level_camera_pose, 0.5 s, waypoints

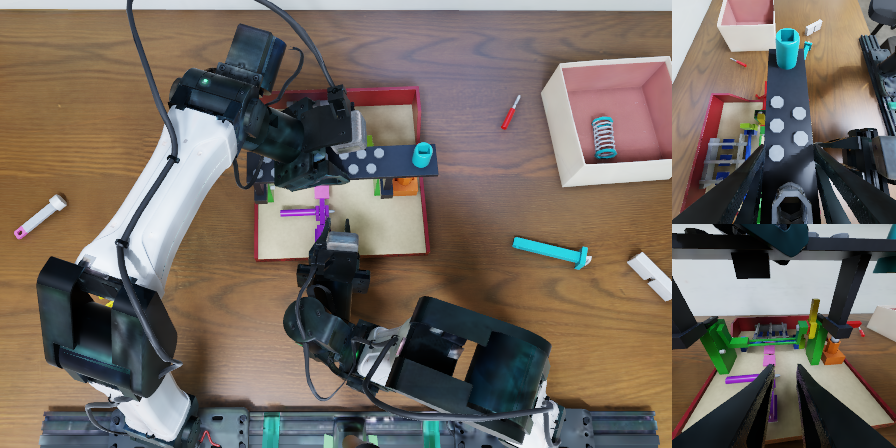R 6 796 267, 9 11 99, 100 -1 -9, 24. L 8 694 324, 70 71 2, 4 -1 -100, 46. Camera 900, 0 95 32, 100 0 0
R502699317509511599600499491024 L502673331570571502504499400046

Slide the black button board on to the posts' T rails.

R502699317508510599600499492024 L502673333570572502505499400001
